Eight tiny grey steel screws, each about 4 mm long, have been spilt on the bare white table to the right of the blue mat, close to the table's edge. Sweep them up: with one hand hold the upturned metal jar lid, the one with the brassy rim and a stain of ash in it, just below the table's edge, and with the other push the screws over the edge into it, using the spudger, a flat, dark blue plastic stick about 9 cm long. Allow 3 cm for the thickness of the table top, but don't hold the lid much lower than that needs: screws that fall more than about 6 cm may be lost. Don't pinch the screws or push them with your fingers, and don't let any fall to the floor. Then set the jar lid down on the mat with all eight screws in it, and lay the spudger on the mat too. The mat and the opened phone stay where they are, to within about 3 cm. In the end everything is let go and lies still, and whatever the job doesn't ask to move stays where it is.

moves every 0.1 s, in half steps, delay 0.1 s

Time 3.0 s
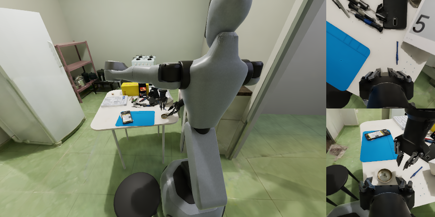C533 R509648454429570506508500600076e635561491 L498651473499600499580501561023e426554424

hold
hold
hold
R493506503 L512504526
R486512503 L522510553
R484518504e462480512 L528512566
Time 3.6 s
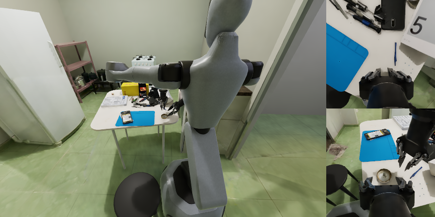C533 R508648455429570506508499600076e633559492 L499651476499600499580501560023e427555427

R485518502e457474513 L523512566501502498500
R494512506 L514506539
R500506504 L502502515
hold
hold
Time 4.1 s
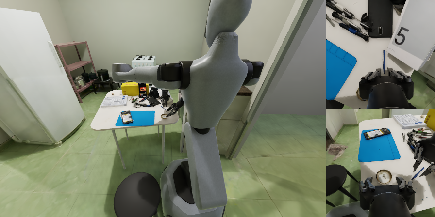C533 R505651455429570506508500600076e626556494 L503653486500600499580501559023e432559435

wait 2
R500502500 L500502500
R497504501 L500504500
R493506500501498503500 L500506500
R491506499e478484505 L500508500
R497508498e475480506 L500506500
R497504501 L500506500e503490507
R499504502 L500506500e502488508
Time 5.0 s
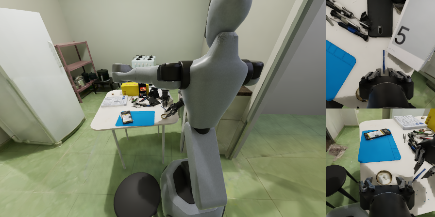C533 R504652456428569506508499600076e623555494 L504655486500600499581500559023e432559435

R496504500 L497506501
R497504498 L499506502
R495504497e486494503 L499506502
R495506497e485494502 L500508500
R496506500 L500508500
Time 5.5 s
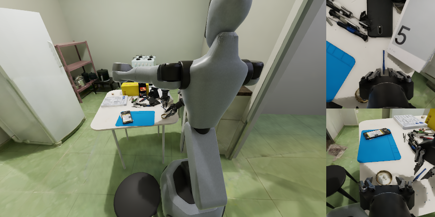C533 R503653455428569506507499600076e622554494 L503656486500600499580500559023e432558436

R497506501 L500506500e503492507
R496504500 Le503490507
R496506500 L497502501
R495506497
R493506496 L500504500
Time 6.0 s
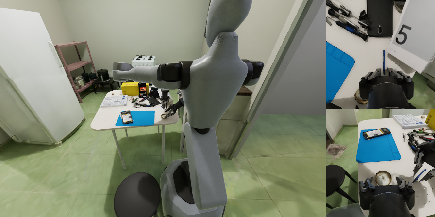C533 R502654456428569506508499600076e620554495 L503657486500600499581501559023e432558436

R493506496 L500504500
R495506497 L500506500
R500500500 L500500500
R500500500
L500498500
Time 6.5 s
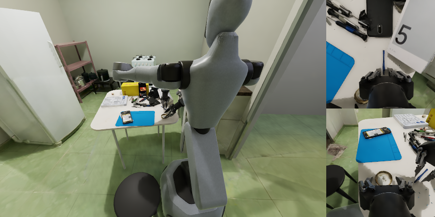C533 R501655456428569506507499600076e619555495 L503657486500600499580500559023e432558436

L500496500
L498498499
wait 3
R500502500 L499500497500500500494
R499506497499502497500 L499502497500500500494
R499504497498502499472 L498502499500500500479
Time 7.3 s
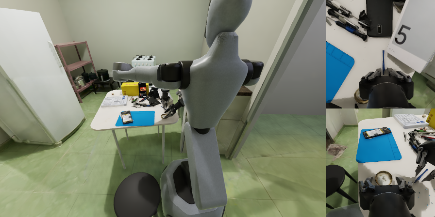C533 R501656456428569506508499600076e619555495 L504657486500600499581500559018e432558436

R498502496500500500472 L500500500500500500482
R499500497500500500480 L500500500500500500491
R499500497500500500492 L500500500500500500494
R499500497500500500492 L500500500500500500494
R499500497500500500492 L500500500500500500494
R516486496 L500490500
R533472496 L500480500
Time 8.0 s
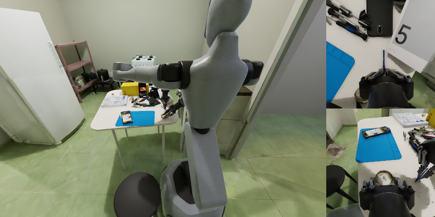C533 R501655456428570506508500600057e620555494 L503656486500600499580501559007e432558436

R550468510 L502474501
R559472519 L503474499
R573482545501496498490 L506480494500504500494
R583490564 L506484490500508500494
R590496583503498499490 L512490477500520500494
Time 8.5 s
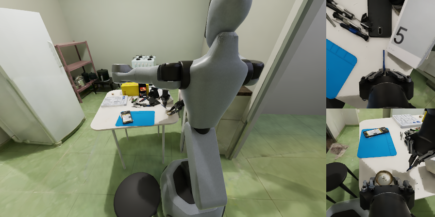C533 R517649463428570504506500600057e637545491 L504651485500600499582501557007e432559434

R590498583 L514494469500528500494
R591498586503498499490 L518498459500534500494
R591498586 L515500456500536500494e497458505
R569516570501500498490e559496465 L519500453498536499494e500448512
R548536552e532518482 L514498454499536502494
